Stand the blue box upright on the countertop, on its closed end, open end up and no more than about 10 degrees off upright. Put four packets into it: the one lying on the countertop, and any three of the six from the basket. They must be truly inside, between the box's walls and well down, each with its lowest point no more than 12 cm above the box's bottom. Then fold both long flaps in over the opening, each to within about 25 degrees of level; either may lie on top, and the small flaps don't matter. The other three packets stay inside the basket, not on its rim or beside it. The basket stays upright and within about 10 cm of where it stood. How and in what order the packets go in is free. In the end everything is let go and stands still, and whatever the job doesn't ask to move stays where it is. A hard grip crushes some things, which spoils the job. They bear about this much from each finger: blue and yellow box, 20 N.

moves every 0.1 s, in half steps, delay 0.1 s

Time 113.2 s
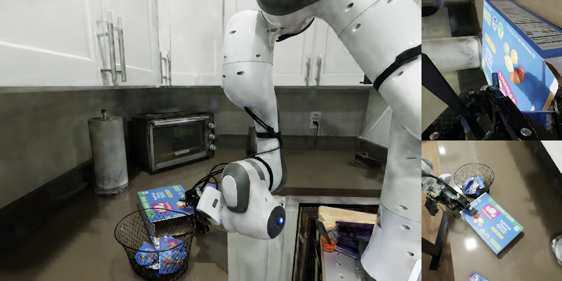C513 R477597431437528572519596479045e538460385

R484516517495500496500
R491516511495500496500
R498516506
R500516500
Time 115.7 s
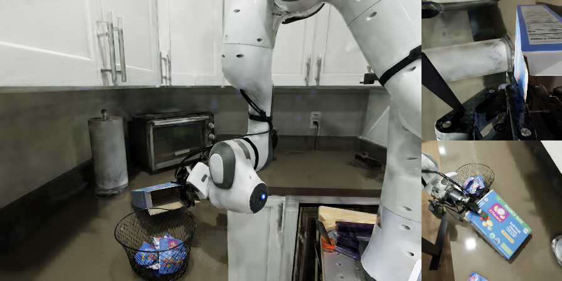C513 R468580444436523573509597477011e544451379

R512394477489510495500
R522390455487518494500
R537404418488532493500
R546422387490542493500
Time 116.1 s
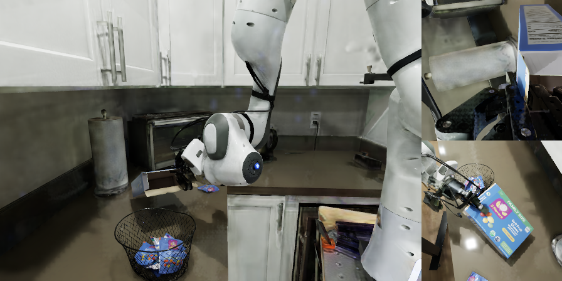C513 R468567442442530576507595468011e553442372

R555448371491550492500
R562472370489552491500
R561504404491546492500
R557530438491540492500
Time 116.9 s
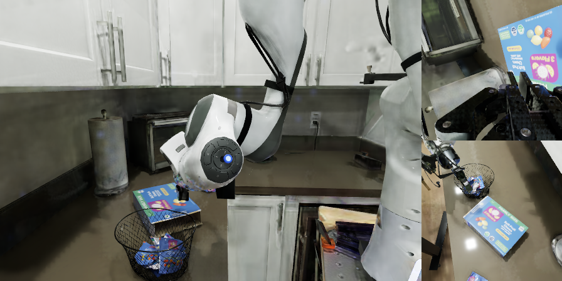C513 R477570418472546584497587451011e559437363

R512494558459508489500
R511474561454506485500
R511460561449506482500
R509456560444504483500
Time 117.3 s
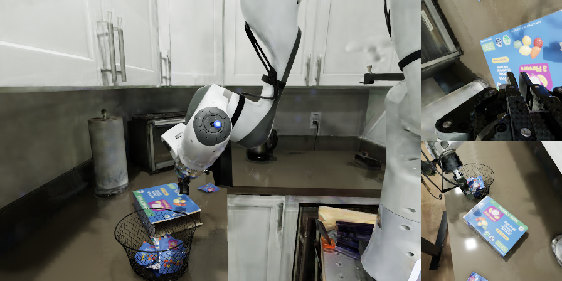C513 R477571427478566572499573432011e562436367

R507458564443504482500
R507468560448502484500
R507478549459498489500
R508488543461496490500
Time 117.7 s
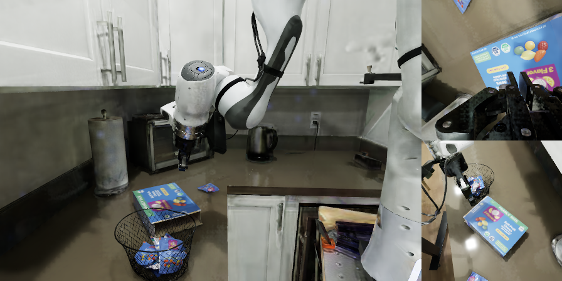C513 R477565436485585551500552414011e567435371

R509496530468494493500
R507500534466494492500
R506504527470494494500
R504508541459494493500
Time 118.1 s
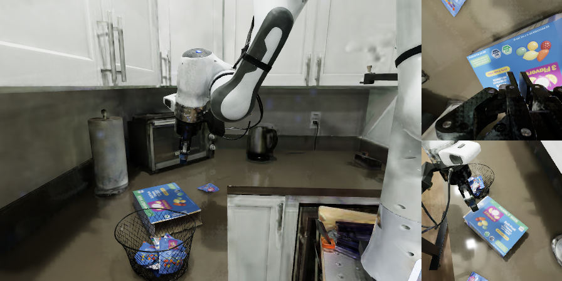C513 R477562442486592537500537407011e568435374

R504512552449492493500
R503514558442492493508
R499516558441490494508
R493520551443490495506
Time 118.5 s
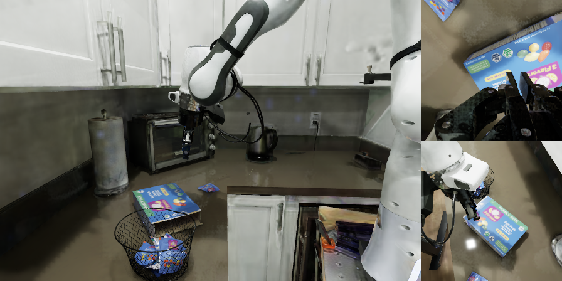C513 R479561452487598515501515401019e568438380

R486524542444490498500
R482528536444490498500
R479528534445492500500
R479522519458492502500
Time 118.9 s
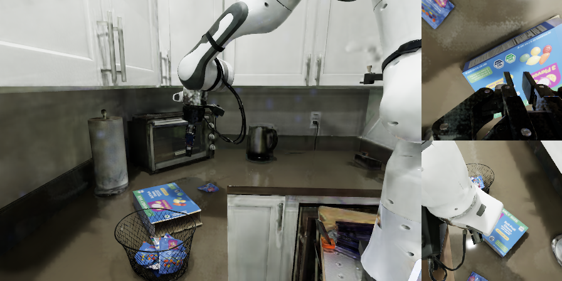C513 R480564461490599492502492400018e565444391

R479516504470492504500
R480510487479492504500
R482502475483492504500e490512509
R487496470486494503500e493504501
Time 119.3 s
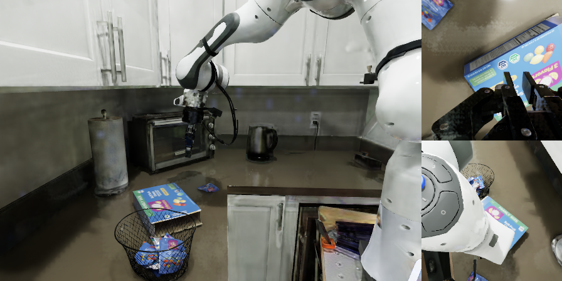C513 R479566465489598484502485401018e563449398

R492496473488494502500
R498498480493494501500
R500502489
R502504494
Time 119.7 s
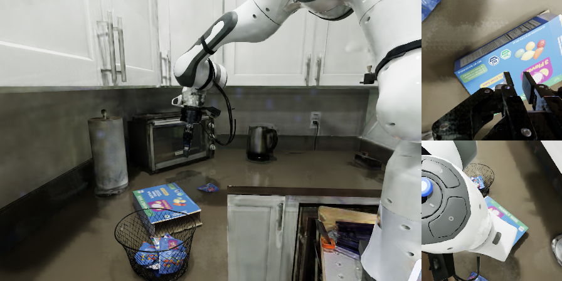C513 R477565462489597480505480402018e562449398

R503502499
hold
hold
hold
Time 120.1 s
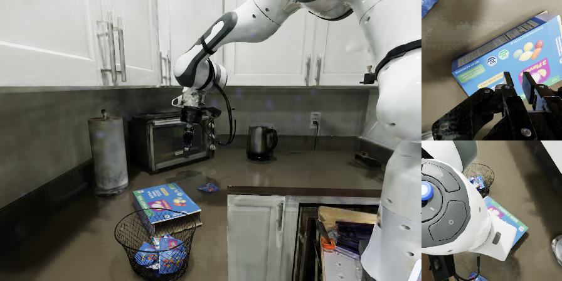C513 R478566461489597479506479402018e562449398

R510514487519506491500
R520528474538512482500
R533534460557508470500
R542530442566502463500
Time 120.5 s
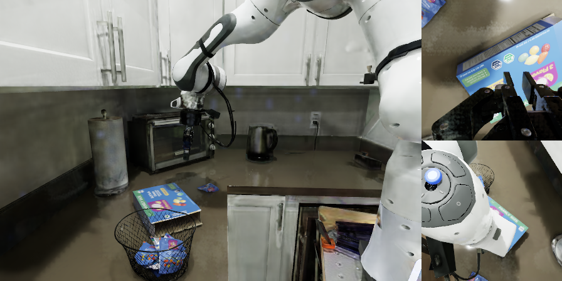C513 R479570461496599490503491400018e560448394

R549516436568494464505
R554506440569490466505
R559504445571488472509
R560508445573488477505
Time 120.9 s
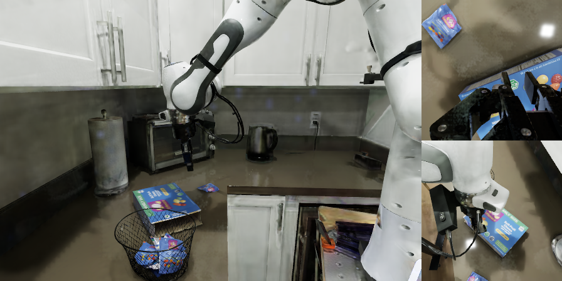C513 R484574453518595525511523403024e556445383

R565524430575488489509
R569538414573488497505
R582554400566486509510
R568542418545490513505
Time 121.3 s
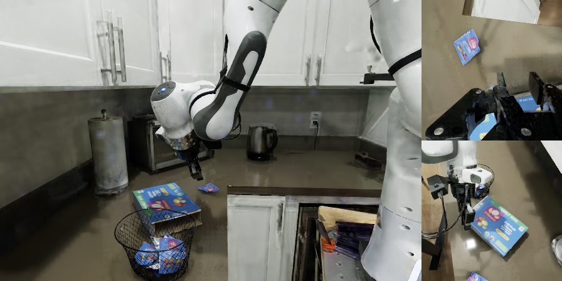C513 R493580445522577560520557420034e553443374

R579546417543488516505
R581546428544480523505
R589556425551468528506
R563556429544456534513
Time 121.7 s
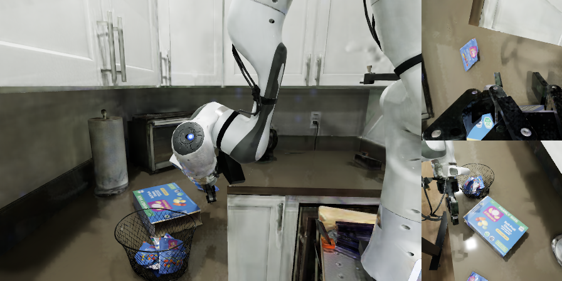C513 R504588435511560579522576439044e549444368

R533552438536446537508
R484540445526440542507
R451532446516436544500e444544467
R418528437507434544500e445544470
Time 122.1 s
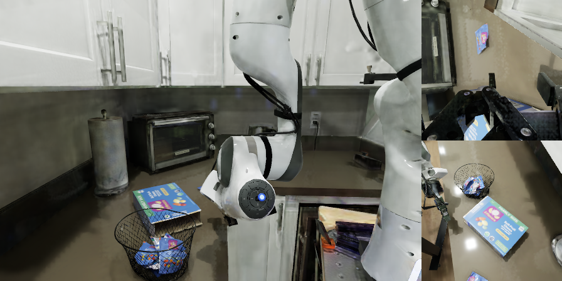C513 R506593430479543588522590462052e542448363

R400526429501432544500
R395526431496438540500
R396526438491444535500
R433526454490462524500
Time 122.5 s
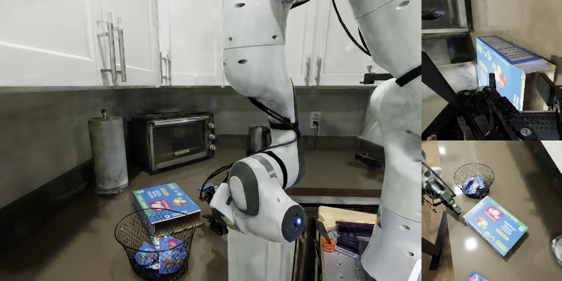C513 R492594424448532579516595472052e536454360

R464524467490478513500
R489522476489490506500
R498518475489492504500
R501516477488494503500
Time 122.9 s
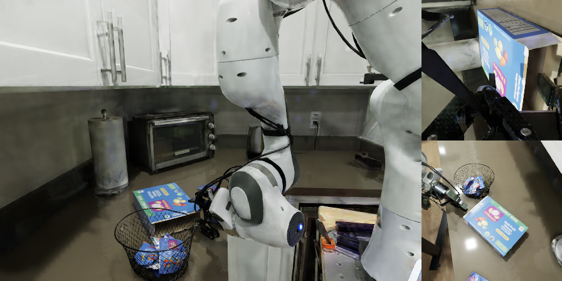C513 R485595421438528573512596474052e533458360

R503516477488494502500
R506516481491496501500
R508512486494498499500
R509508489
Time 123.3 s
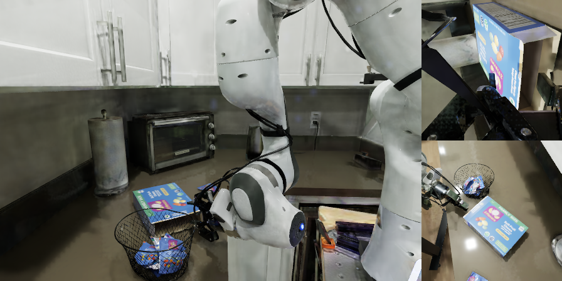C513 R484596420435530570512595471052e532458360

R506504492
R502502494
hold
hold
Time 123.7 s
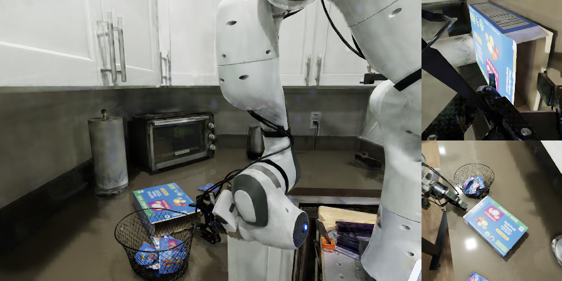C513 R485597419435530570512595470052e532458359

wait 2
R499496502
R498496504
R498496504
R498496504
R498496504
R485502520
R473508536
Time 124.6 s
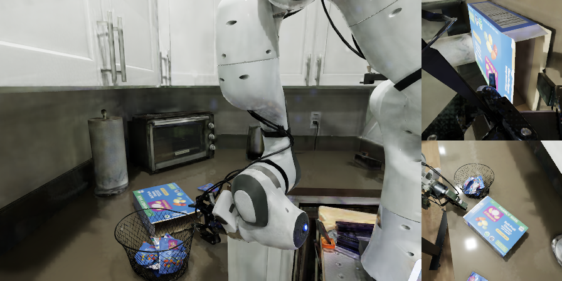C513 R485597418435531570512594469052e532458360

R460514552
R455518563
R453522569
R451526568
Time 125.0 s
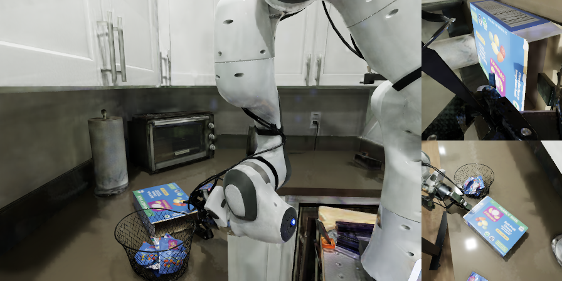C513 R479597425435531570510594468052e532459362

R458528558504498495500
R462528547504498495500e473536502
R468526539502498494500e474536495
R471524533502496494500
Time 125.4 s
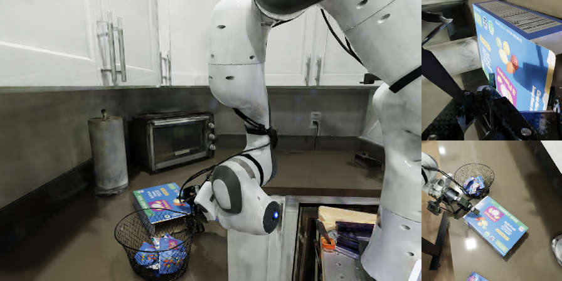C513 R474598432436531571510594468052e531461365

R477520523504496495500
R484518513503496497500
R491518505503496497500
R493518501503494497500
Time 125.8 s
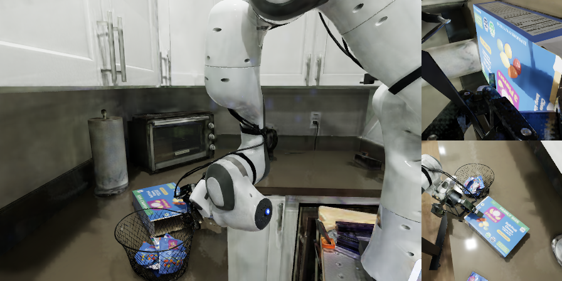C513 R471598435437531571510594468052e530462365

R496518500503496497500
R495516502503496497500
R496514500
R496512500
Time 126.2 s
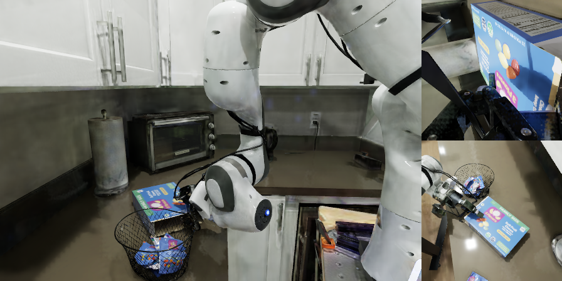C513 R471599435436531570512594469052e529463365

R497506501
hold
hold
R502496501
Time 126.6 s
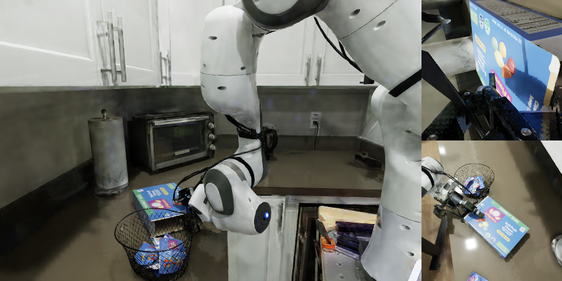C513 R471601435436531570513594470052e528465364

R503496499
R501496498
R501496498
R501496498
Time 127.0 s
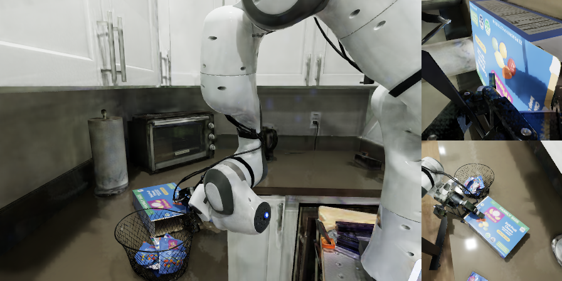C513 R471601435436531570512594469052e528465364

R501496498
R501496498
R501496498
R498482504502498501490
R496466509504498502490
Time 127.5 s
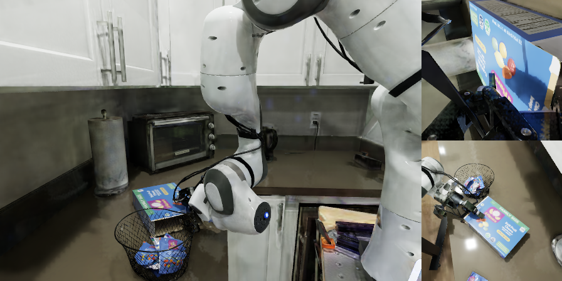C513 R470601435436531570512594469051e528464364

R494452515506498502481
R496444515508498501490
R497442516510498498476
R498442514513496495485
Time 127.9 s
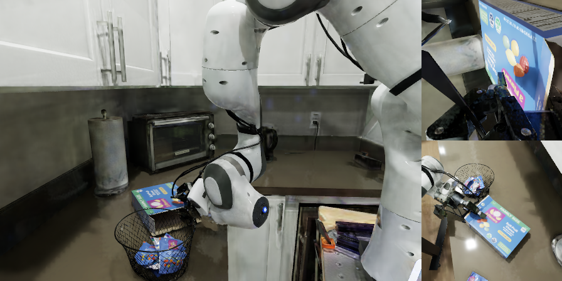C513 R469595438434528570510595471030e529462364

R496442514514496493486e523468482
R496444515513498495500e522470479
R494446515510498498500
R491450516507500499500
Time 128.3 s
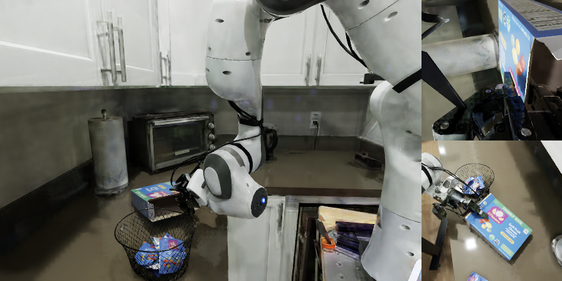C513 R467587441433524570510597476016e532459363

R497464512
R501476507
R504486502
R504492500504500495500
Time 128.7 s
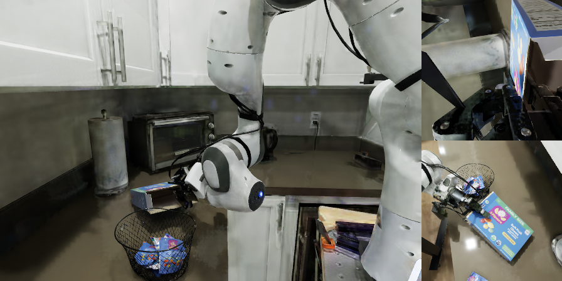C513 R466584443433523571508597477017e533457363

R505492498504500495500
R505492498
R503494499
R503494499
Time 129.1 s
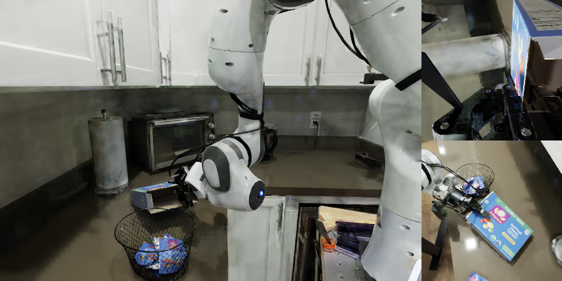C513 R466583442433523571510597478017e534457363

hold
hold
hold
hold
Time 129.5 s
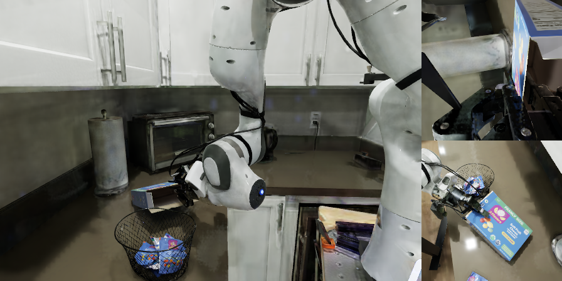C513 R467583442433523571511597478017e534456362

hold
R499500502500500500490
R499500502500500500490
R498486504496500498492
R498472506
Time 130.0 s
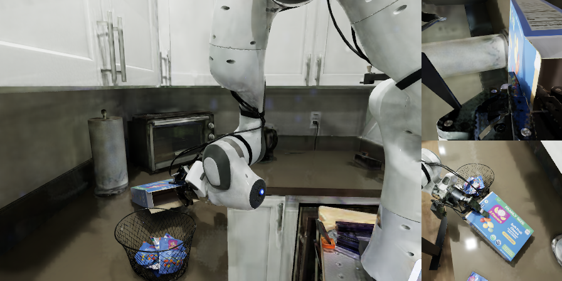C513 R467583442434524571511597478006e535455362

R494456508494500498500
R492446508493498497500
R493442506493498497500
R493440506493498497500e552454501
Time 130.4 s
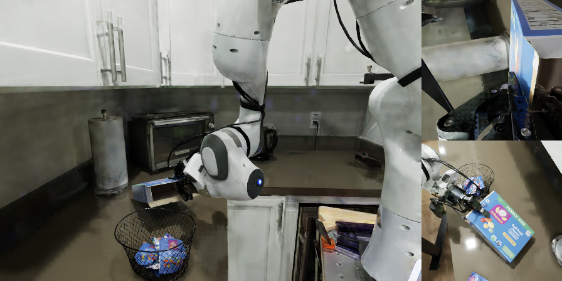C513 R466577444435527571512596475007e539451363

R497454503494498498500
R498472499
R500486496
R500496496
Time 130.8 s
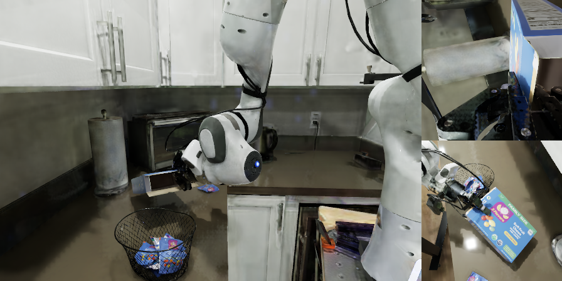C513 R466572445436529571512595472007e544447363

hold
hold
R497498501
R497498501
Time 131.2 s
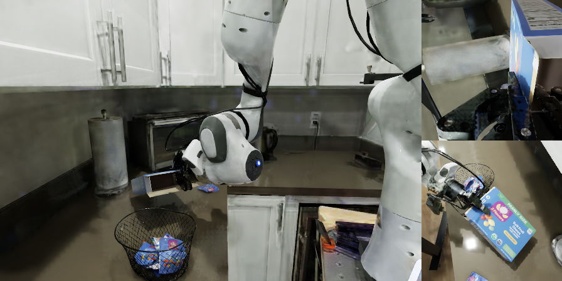C513 R466572444435530570514595472007e544447363

hold
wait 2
R503484482498508499500
R509470465496516498500
R519464436493528497500
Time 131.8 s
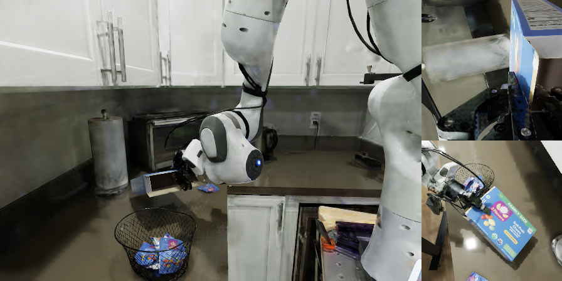C513 R466571443436530571513595472007e546445361

R526464413489536495500
R533472403485542494500
R536482402483542493500
R538492412481544494500
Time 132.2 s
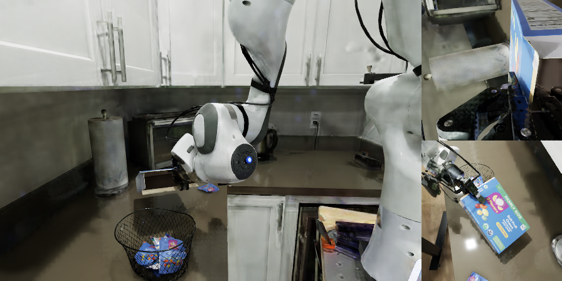C513 R469566431451535580508593465007e552441357

R538500421481542494500
R537514440479540493500
R535524454478536495500
R526528485474526495500
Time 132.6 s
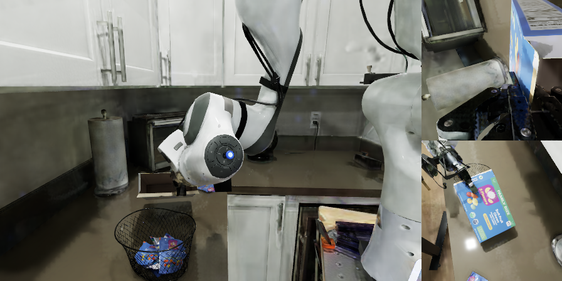C513 R473567420468544584502589454007e556438355

R515528511469518495500
R505510533467512497500
R502492551465508496500
R500478561459508493506
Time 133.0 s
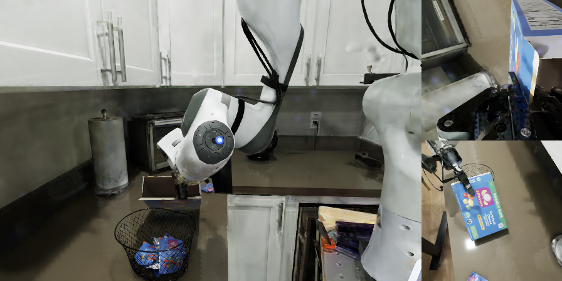C513 R476570421474556578500581442007e558437357

R498470565454508491506
R495468567448508489505
R491470570446508488500
R489478565449506487500
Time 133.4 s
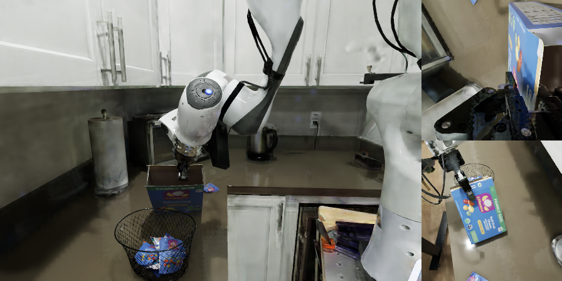C513 R477566430482576562501564423013e563435363

R488488554462502492500
R488496547464500493500
R488502534472500494500
R488504538467500495500
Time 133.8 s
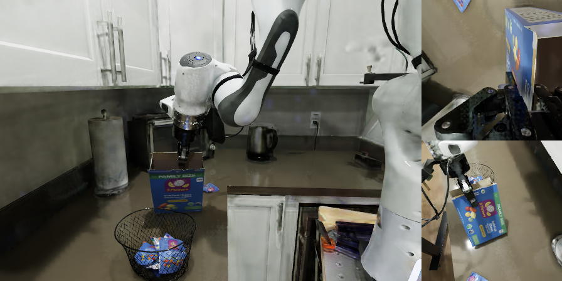C513 R477563438486587546502547412013e566435367

R486506533473500497500
R488508547462498497500
R490514559454498495506
R489518567443498495506
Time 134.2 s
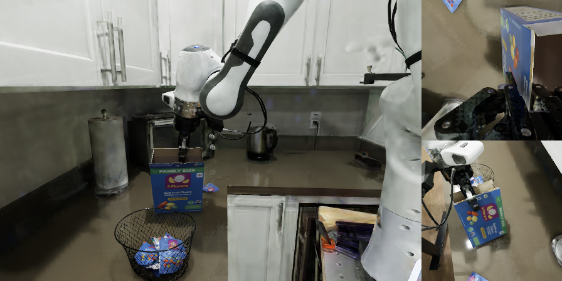C513 R477561443486594532503532405014e566435371

R484522572443498495500
R477526569444496498500
R472532560447496497500
R467538551446498499500
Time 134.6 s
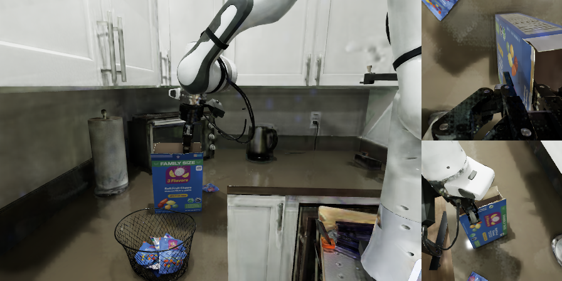C513 R479560454488599506504507400019e563439378

R463542550446498499500
R463544550445498500500
R464540537458498502500
R464536524472500503500
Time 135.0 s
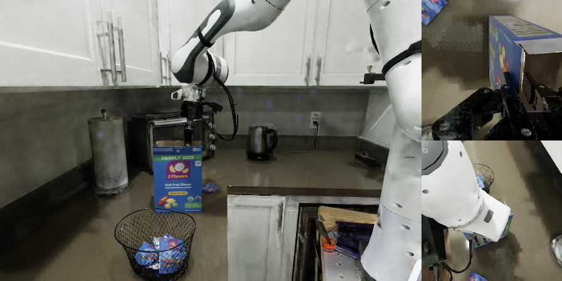C513 R479561461490598484505485401019e559445388

R465530507483500504500
R466524492488500503500
R471520487488502503500
R478518491488502503500
